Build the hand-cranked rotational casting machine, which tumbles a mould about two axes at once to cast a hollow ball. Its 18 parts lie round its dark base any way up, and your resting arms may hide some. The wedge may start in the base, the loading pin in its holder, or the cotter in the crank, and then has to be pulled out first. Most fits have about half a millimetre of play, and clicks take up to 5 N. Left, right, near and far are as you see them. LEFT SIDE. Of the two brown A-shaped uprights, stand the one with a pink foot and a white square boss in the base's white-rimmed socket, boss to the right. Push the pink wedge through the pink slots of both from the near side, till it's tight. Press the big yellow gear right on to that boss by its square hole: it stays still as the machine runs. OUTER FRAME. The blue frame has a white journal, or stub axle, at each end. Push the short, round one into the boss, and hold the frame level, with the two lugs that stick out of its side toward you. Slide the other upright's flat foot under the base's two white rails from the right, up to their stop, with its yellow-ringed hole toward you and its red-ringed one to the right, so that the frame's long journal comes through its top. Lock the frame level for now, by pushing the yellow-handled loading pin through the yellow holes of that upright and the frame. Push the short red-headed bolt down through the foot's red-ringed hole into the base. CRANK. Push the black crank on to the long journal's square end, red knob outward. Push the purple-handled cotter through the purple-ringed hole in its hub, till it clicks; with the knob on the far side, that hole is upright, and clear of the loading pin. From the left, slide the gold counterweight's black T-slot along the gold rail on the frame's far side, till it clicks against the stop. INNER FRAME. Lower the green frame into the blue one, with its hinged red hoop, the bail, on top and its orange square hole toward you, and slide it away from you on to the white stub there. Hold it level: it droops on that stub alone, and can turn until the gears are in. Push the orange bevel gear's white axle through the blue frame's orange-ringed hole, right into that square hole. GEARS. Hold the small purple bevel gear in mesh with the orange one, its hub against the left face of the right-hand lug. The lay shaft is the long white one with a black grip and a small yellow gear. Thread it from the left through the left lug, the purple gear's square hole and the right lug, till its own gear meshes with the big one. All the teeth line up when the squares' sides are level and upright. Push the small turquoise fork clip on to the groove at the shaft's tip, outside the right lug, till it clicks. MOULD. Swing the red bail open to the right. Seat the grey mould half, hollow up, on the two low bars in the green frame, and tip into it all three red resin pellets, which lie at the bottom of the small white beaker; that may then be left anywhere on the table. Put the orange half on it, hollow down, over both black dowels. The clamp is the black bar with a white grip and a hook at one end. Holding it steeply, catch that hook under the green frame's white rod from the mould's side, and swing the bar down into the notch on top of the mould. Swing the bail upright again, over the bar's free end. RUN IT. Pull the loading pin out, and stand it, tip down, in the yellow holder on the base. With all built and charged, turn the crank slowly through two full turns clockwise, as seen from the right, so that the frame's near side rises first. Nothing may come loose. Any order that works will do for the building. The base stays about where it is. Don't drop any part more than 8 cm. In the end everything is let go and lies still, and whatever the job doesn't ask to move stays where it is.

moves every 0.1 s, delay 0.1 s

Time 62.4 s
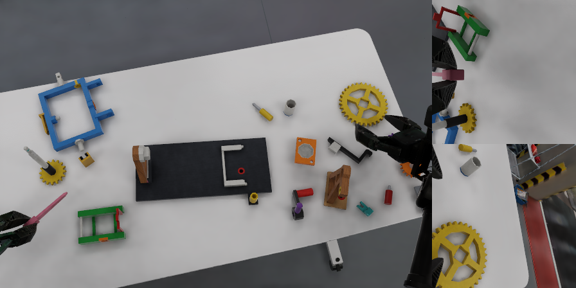C568 R596755372456551574590528535096e590706249 L399749306539580545425499566014e368646207

L539490497501489499490
L540493497501488499490
L535496495501490499490
L535499493500491499490
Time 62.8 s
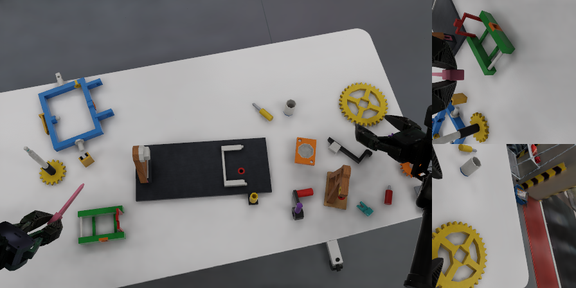C568 R596755372456551574590528535096e590706249 L413745306530579554414498551014e368648205

L536501494500488499490
L534502493500490500490e501494521
L535505491500491499490e503499524
L538505492502489498490
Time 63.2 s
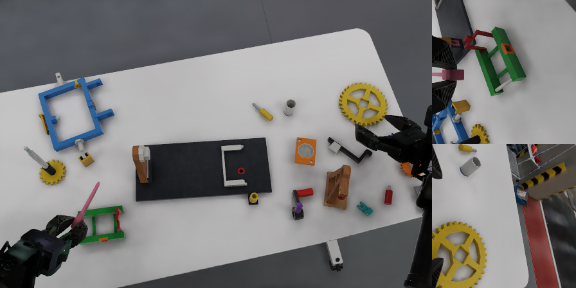C568 R596755372456551574590528535096e590706249 L426745305520578560407497536014e369645213

L536507491501491499490
L535512489500491498490
L536513492501489498490
L538516488500490498490
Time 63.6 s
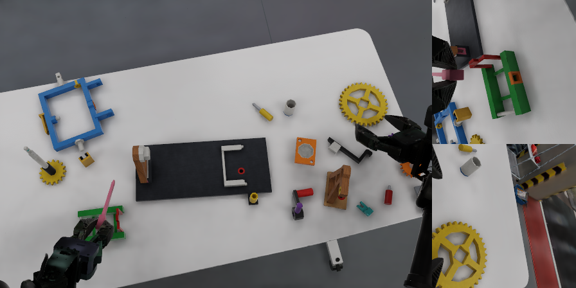C568 R596755372456551574590528535096e590706249 L438747305510575566402496519014e372646228

L535522489501492498490
L530528491501492498490
L525532491501491498490
L521529496501493498490
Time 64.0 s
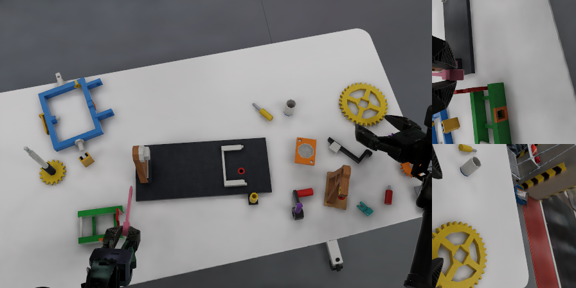C568 R596755372456551574590528535096e590706249 L450755302502572569400498505014e381657244

L516527499500495498490
L510521503501496499490
L508517502501497500490
L507513502501497500490
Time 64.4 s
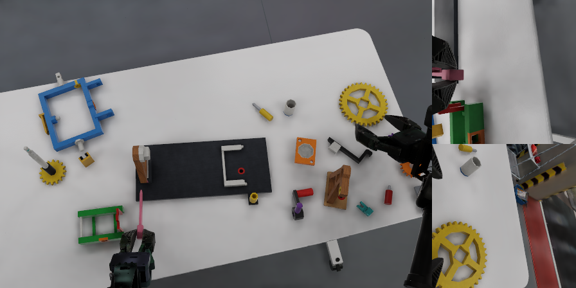C568 R596755372456551574590528535096e590706249 L456764303498572570400500497014e388669251

L505508502
L502503504
L500500507
L501500509
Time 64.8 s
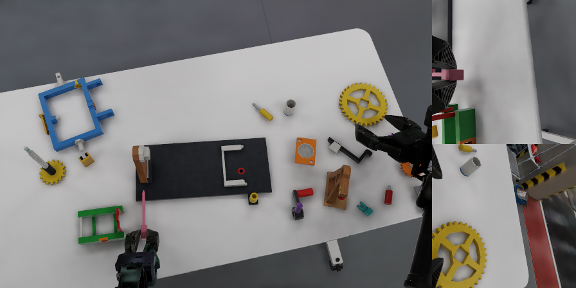C568 R596755372456551574590528535096e590706249 L457767303496571570400500495014e391672252

L500500509
L500500509e499501498
L500499508
L500500504
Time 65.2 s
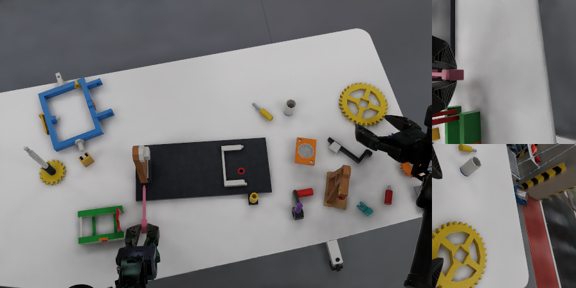C568 R596755372456551574590528535096e590706249 L457766307497571570400500495014e391672252

hold
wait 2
L500502503499500500490
L501502504498499499490
L501500504
